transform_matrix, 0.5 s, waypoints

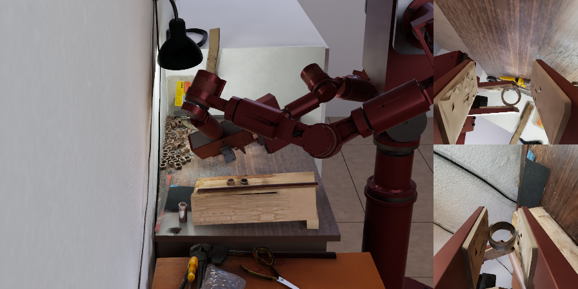R 433 36 133, 87 30 -38, -40 -1 -92, 19. L 438 100 135, -35 -68 -65, 91 -7 -41, 35. Camera 477 1779 890, 0 -92 -40, -100 0 0
right matrix: 0.283 -0.400 0.872 0.433 -0.953 -0.011 0.304 0.036 -0.112 -0.916 -0.384 0.133; gripper: 0.019
left matrix: -0.231 0.908 -0.349 0.438 0.733 -0.073 -0.676 0.100 -0.639 -0.412 -0.649 0.135; gripper: 0.035

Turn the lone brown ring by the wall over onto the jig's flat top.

right matrix: 0.274 -0.404 0.873 0.426 -0.948 0.038 0.315 0.039 -0.161 -0.914 -0.373 0.139; gripper: 0.005
left matrix: -0.225 0.911 -0.346 0.439 0.735 -0.074 -0.674 0.102 -0.640 -0.406 -0.653 0.137
